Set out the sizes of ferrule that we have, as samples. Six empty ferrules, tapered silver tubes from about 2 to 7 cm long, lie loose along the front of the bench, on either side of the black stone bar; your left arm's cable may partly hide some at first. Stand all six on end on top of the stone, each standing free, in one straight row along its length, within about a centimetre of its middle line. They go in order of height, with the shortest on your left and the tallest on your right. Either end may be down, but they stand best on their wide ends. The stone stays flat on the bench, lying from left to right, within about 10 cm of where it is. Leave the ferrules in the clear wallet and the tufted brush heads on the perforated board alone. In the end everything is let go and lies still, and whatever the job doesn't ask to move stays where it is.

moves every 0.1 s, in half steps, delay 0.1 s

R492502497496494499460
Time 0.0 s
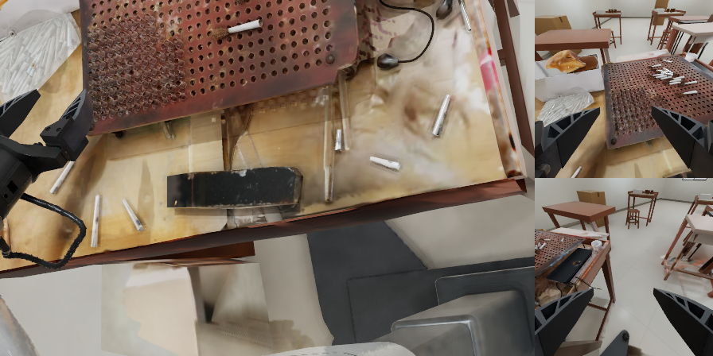C561 R511641320467556576592499540089e570565213 L359642295509559580599500488090e391628177

R486502493494488498460
R471502487488472493460
R459506478481458489470
R443504475479444482482
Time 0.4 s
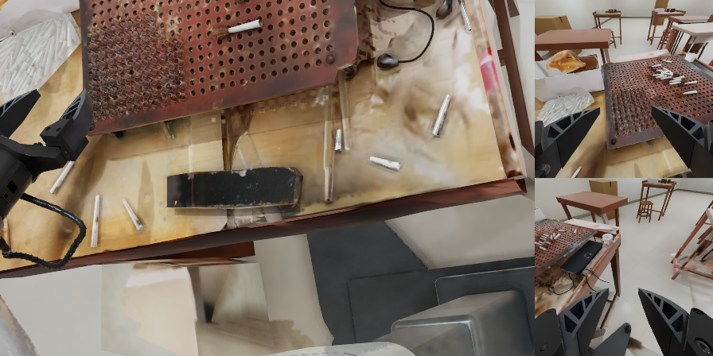C561 R506642316458564565584500554039e571565216 L359642295509559580599500488090e391628177

R433506469477432476493
R423508467479426471500
R420510468482426468500
R416510467487424465500
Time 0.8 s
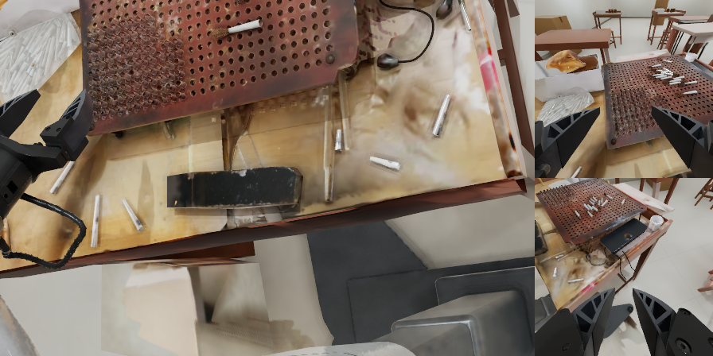C561 R492645308449581528548500588027e570566232 L359642295509559580599500488090e391628177

R416512467492422463500
R414516466497422463500
R414518466501422462500
R416524463506422462500
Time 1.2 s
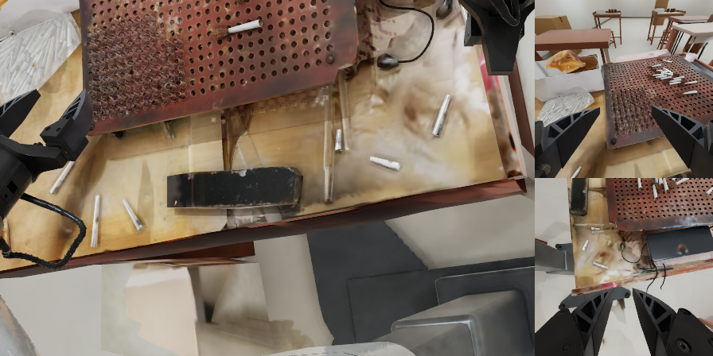C561 R474649299470595496488500599027e557567263 L359642295509559580599500488090e391628177

R416526461510422461500
R417528459518422464500
R418530461521420465500
R420534458526420469500
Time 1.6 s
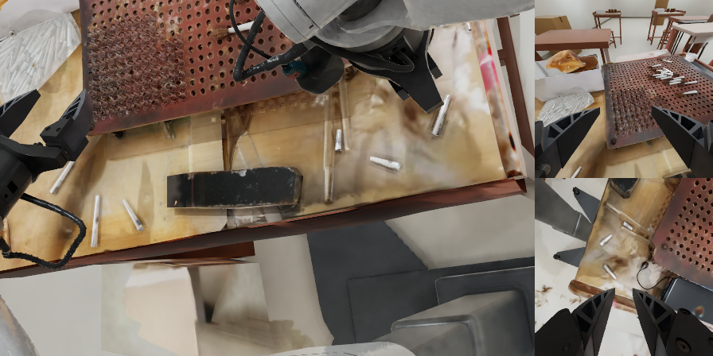C561 R458655292499600499437500578027e531563285 L359642295509559580599500488090e391628177

R418536461529420472500
R422538458532422478500e319468529
R422538463535424481500e319474506
R437540468533436486500
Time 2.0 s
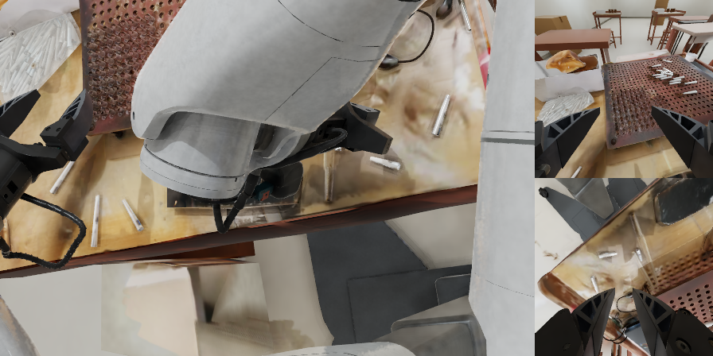C561 R441662284508596525405499533027e499558294 L359642295509559580599500488090e391628177

R448542472526448493500
R468540482517466495500
R481536487510480497500
R491524497504490500500
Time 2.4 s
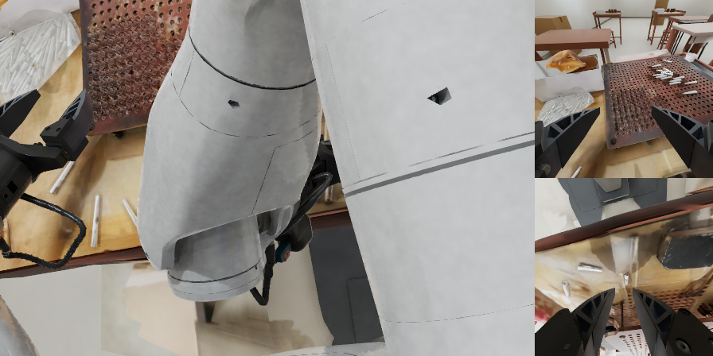C561 R434669281503592539400500508027e480559292 L359642295509559580599500488090e391628177

R496514499
R499506502
hold
hold
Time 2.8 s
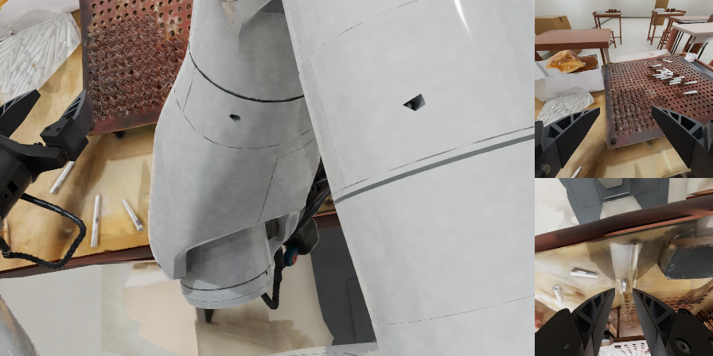C561 R433672280502591540400500505027e477561291 L359642295509559580599500488090e391628177

hold
R499510497
R500518496500502500500
R500518496
R499516497
R498512499
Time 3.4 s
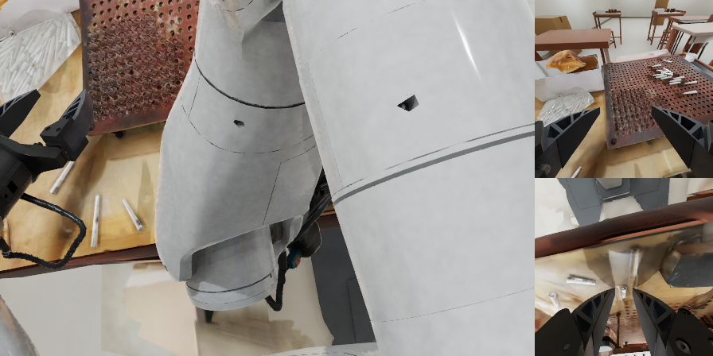C561 R433675280502592540400500505027e476563291 L359642295509559580599500488090e391628177

R500510500
R499506502500500500473
R500502500500500500473
R504502500501502498486
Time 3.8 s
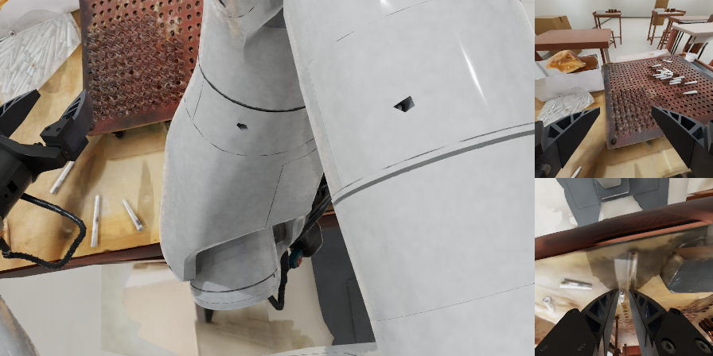C561 R432676280501591540400499505010e475565291 L359642295509559580599500488090e391628177

R504502500501502498495
R504502500501500498495
R504502500498500499495
R504502500
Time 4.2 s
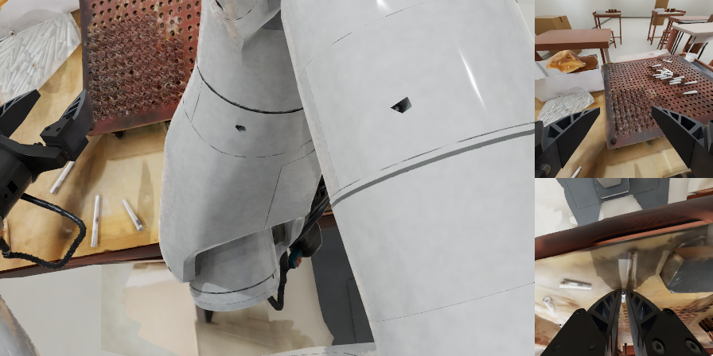C561 R432676280502591541400500505005e475565291 L359642295509559580599500488090e391628177

R504502500
R504502500
R504502500
R504502500
R504502500
R504502500
R504502500
R504502500
R504502500
R504502500
R504492500501502498508
R504484500
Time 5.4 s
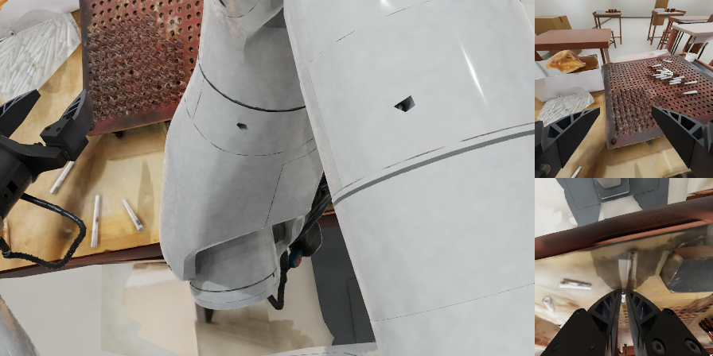C561 R433676280503592540400500506005e476564291 L359642295509559580599500488090e391628177

R498466499
R494454498497502501500
R482454496487512501500
R472460494480522503500
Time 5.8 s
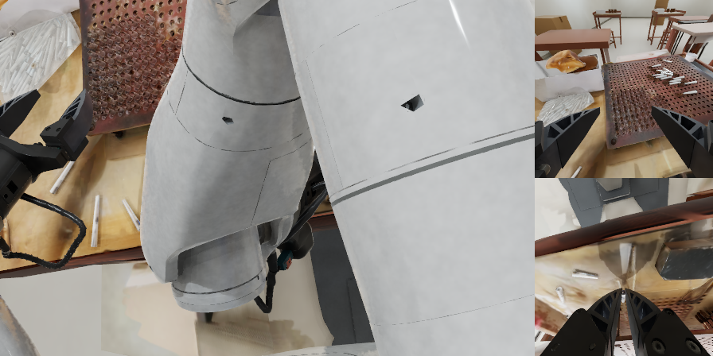C561 R433669278505593536400502509005e478561291 L359642295509559580599500488090e391628177

R449466494467538509500
R438472490455548513500
R423480489449558524500
R418486485445564529500
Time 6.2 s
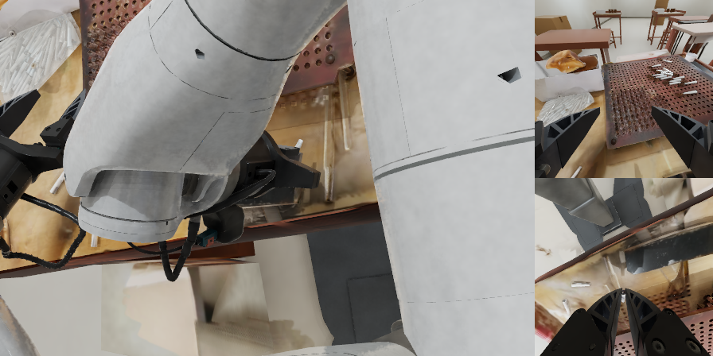C561 R423664276504599510406501534005e485565293 L359642295509559580599500488090e391628177

R416492484446564536500
R416494486449564539500
R418498485454564545500
R420498485459564549500
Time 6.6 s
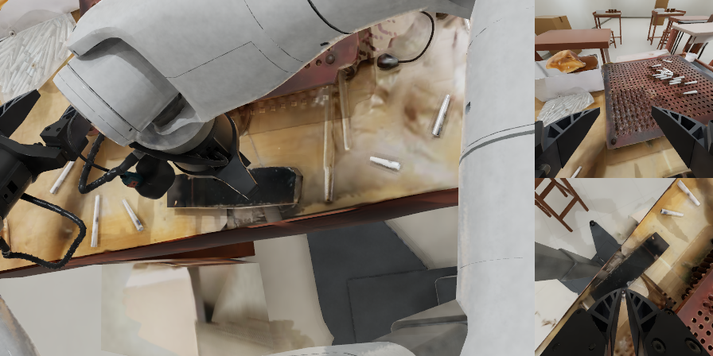C561 R403662271469592475435498576005e499587290 L359642295509559580599500488090e391628177

R423498482464564553500e573614442
R422496480469562557500e564612425
R432496481477556556500
R439498480483552551500
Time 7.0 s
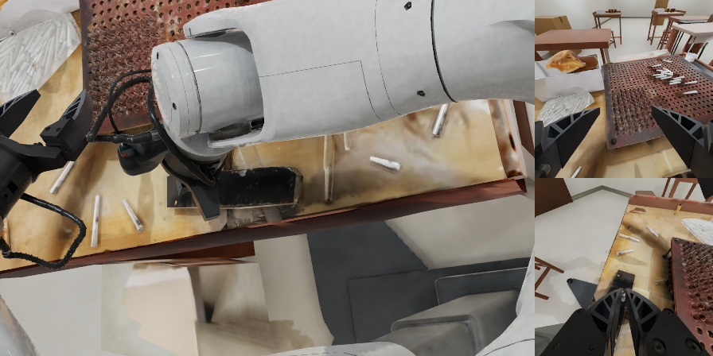C561 R386662269426565482475498597005e511609277 L359642295509559580599500488090e391628177

R455504483490538539500
R467510486494526528500
R482514498497516514500
R491518495498508506500
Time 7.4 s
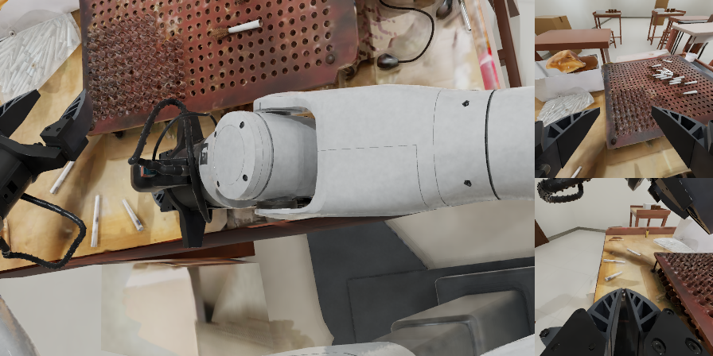C561 R379663266411546497496500600005e514621265 L359642295509559580599500488090e391628177

R497512501
R500510500
hold
hold
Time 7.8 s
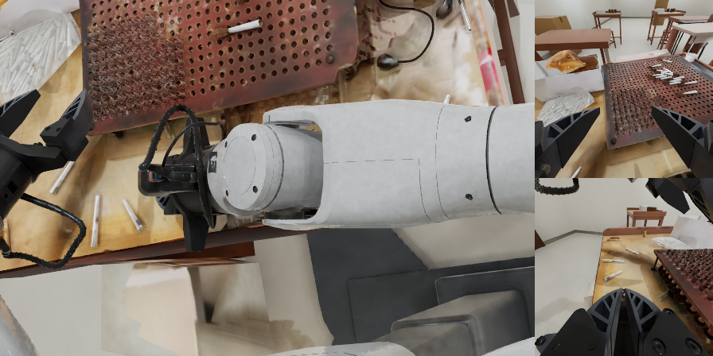C561 R379665267411545498498500600005e514622263 L359642295509559580599500488090e391628177

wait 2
R500506500500498500509
R499512502
R501514503
R499512502
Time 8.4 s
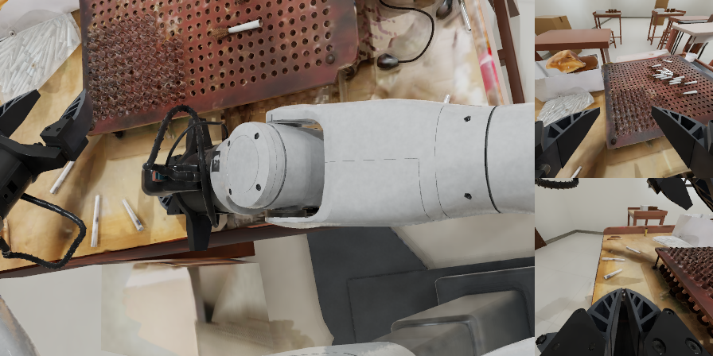C561 R378667267411545498497500600006e514623263 L359642295509559580599500488090e391628177

R500510500
R500508500
R500504500
hold
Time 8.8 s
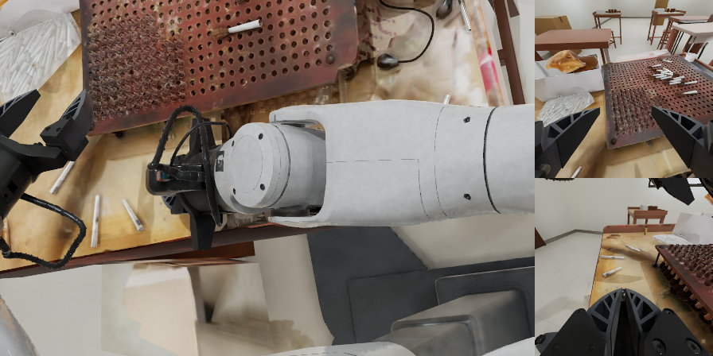C561 R378668267411545498497500600006e513623263 L359642295509559580599500488090e391628177

R500502500500500500514
R500502500500500500512
R500502500500500500507
hold
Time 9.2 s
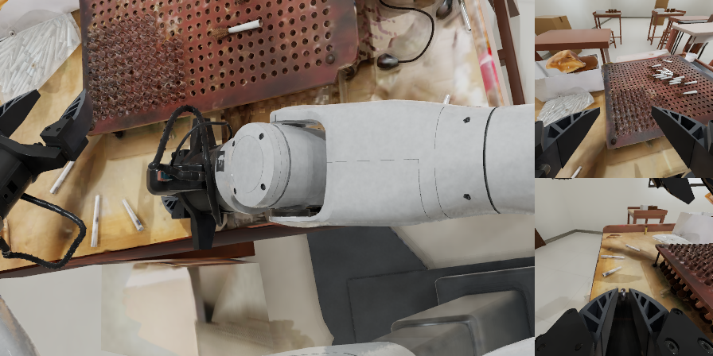C561 R378668267411545498497500600017e513623263 L359642295509559580599500488090e391628177

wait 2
R506498500
R511494500
R523488500
R532484501
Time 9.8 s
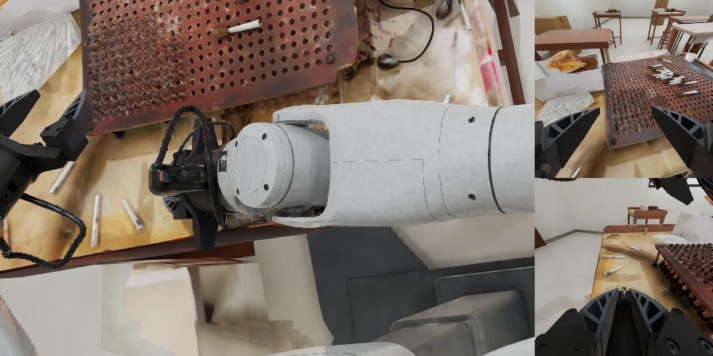C561 R380667266411545497497500600017e516622263 L359642295509559580599500488090e391628177

R541488504500504489500
R545490506501506481500
R550488510500508470510
R557494513499508461510
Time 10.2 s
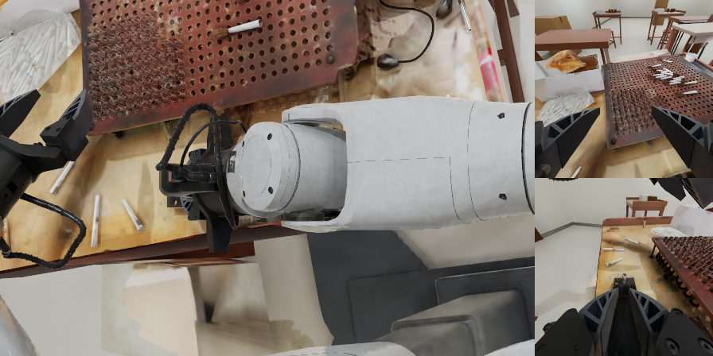C561 R389667267417555500500501600019e520620263 L359642295509559580599500488090e391628177

R564490513499510455505
R570490513500512449500
R567486510499512451500e473438580
R564488513498510452500
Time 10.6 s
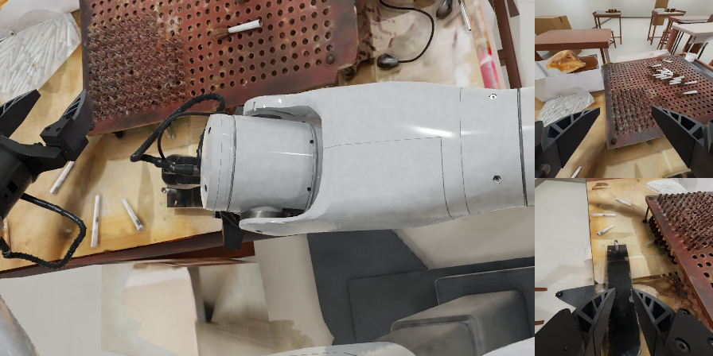C561 R403667268440580504509502600026e519617267 L359642295509559580599500488090e391628177

R586500517496510441500e450366624
R600502518495512432500e436358611
R615502523495514421500e422356595
R627500525493516414500e409346579
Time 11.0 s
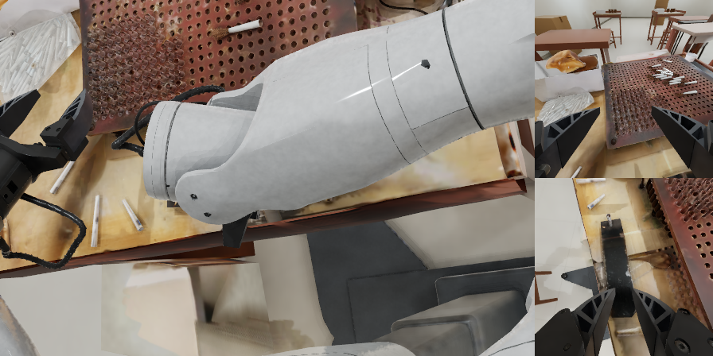C561 R416667269470595502516504599026e509597285 L359642295509559580599500488090e391628177

R633498528488516410500e396336564
R636494531487516408500e386336543
R615498536491516420500e392366520
R589504535493514438500e379362494
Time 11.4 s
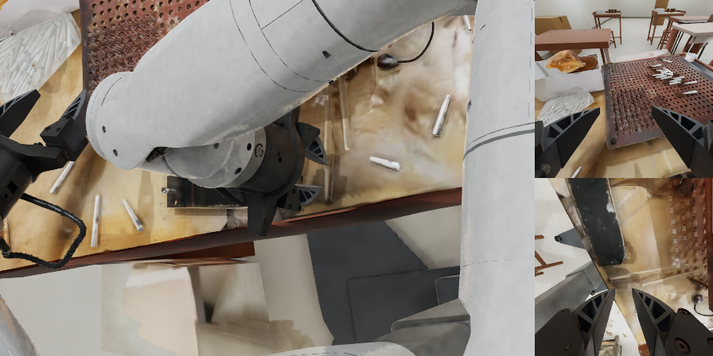C561 R435668269516598492526504597026e495577293 L359642295509559580599500488090e391628177

R550512525498506465500
R533516525501502479500
R514514507499502491500
R506508513
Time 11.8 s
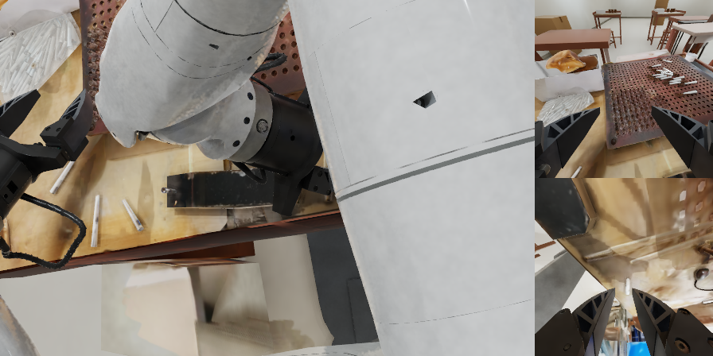C561 R445671273538591487531501595026e477559291 L359642295509559580599500488090e391628177

R501502503
Re489490496
Re489490496
R502498505
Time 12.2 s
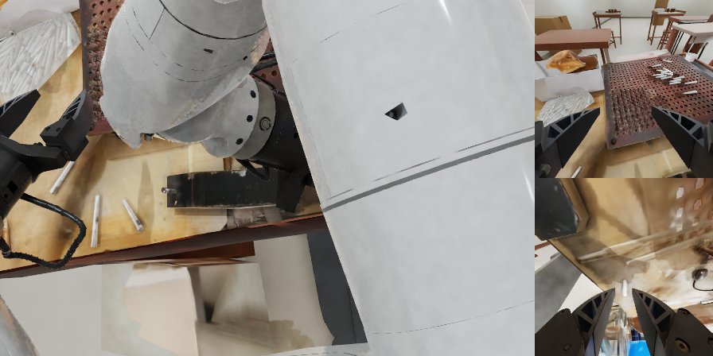C561 R445671273538591487532500595026e476558290 L359642295509559580599500488090e391628177

hold
hold
hold
hold
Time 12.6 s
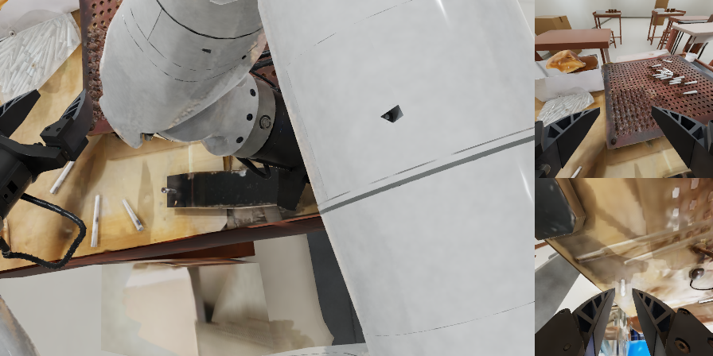C561 R445671273538591487532500595026e475558290 L359642295509559580599500488090e391628177

hold
hold
R500510500
R500518500
R499522497
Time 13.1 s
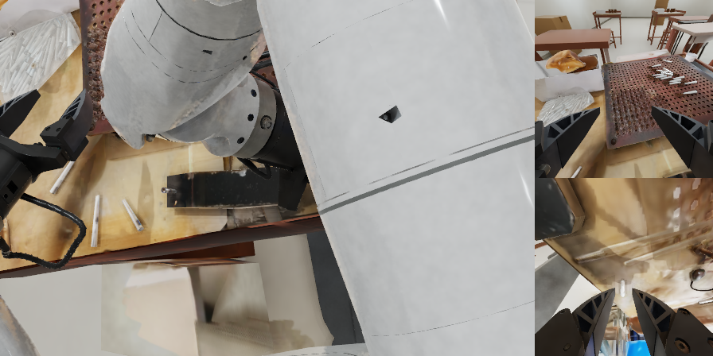C561 R446672273539591487531500595026e474558290 L359642295509559580599500488090e391628177

R499520497e481502493
R499516497e477496492
R502510505
R500506506501502498474
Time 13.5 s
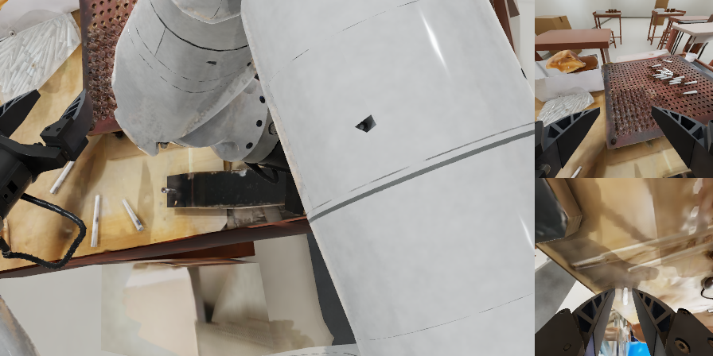C561 R446675273539591487531500595026e472559289 L359642295509559580599500488090e391628177

R499504502500502500474
R498504499500500500486
Re491494497
Re491494497
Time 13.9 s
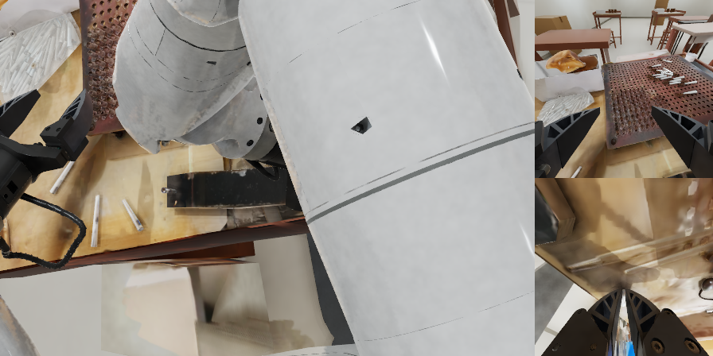C561 R446676274539591487531500595004e472559289 L359642295509559580599500488090e391628177

hold
hold
hold
R499496497499502502508
R499488497
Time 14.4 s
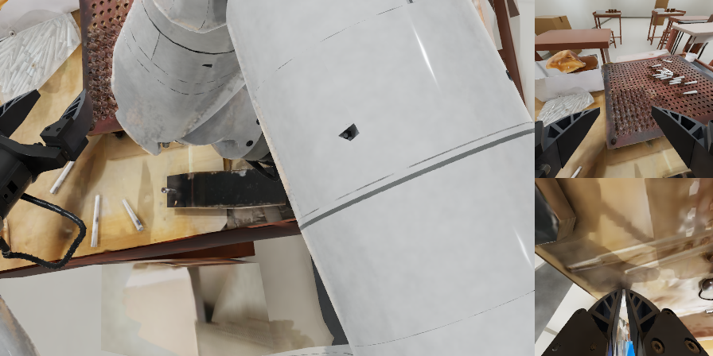C561 R446676273539591487531500595005e471558289 L359642295509559580599500488090e391628177

R498474499
R494464500501500503500
R477462500505496515500e510448495
R463464497509494527500e520444497
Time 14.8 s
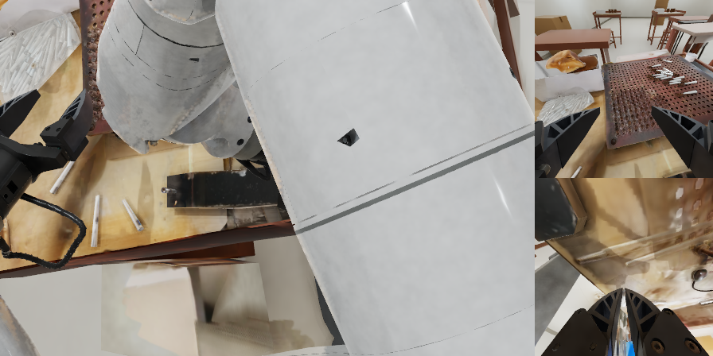C561 R444671273536592488531500595005e473553289 L359642295509559580599500488090e391628177

R442468496513490545500
R422470491515488557500
R408472483514486567500
R400474482515482576500
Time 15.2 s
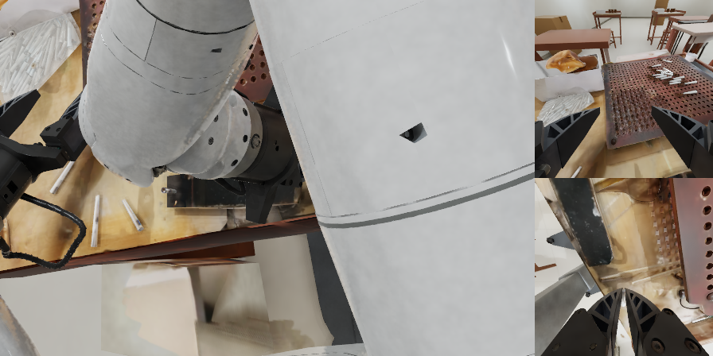C561 R430665273502600501524499597005e481546290 L359642295509559580599500488090e391628177

R401480479510482576500
R404484477508484576500
R407490481506486577500
R410496479502484575500
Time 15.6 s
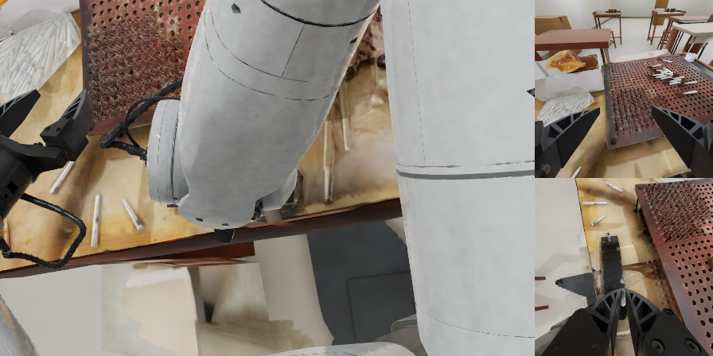C561 R404659270440580507509499600005e493555293 L359642295509559580599500488090e391628177

R418504485500486568500
R424510491501488562500
R444518494500492547500
R458524497499494532500e495582490
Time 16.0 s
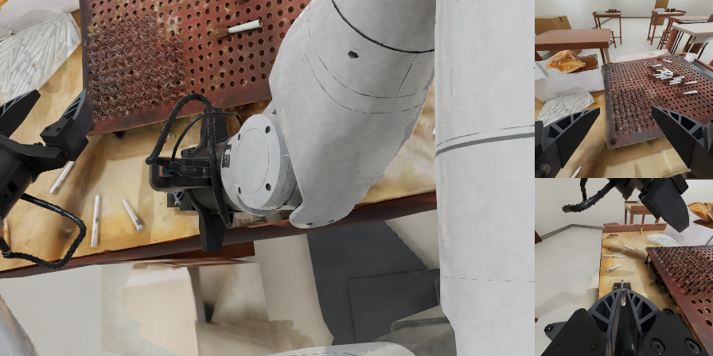C561 R388659267410544499499500600005e495571294 L359642295509559580599500488090e391628177

R477522500498496516500e499554491
R488518504499500508500
R496510505
R500508500
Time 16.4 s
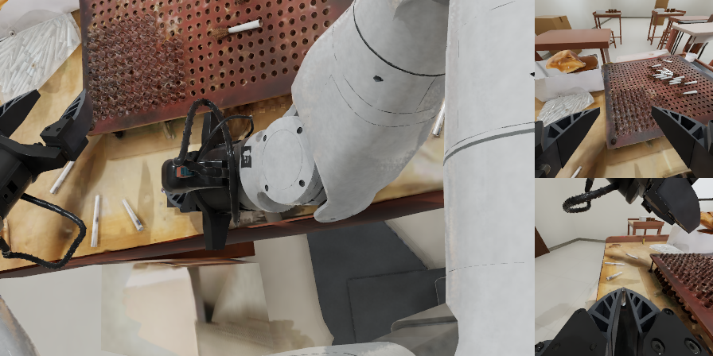C561 R385662267407537497497500600005e495580293 L359642295509559580599500488090e391628177

R499504502
hold
hold
hold
